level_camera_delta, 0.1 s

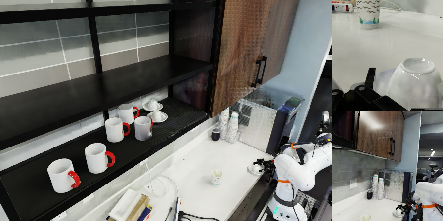R 739 1267 1355, -99 8 -14, -14 2 99, 87. Camera 1307, 0 48 88, 100 0 0

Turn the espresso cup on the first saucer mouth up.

R496506498502499497499
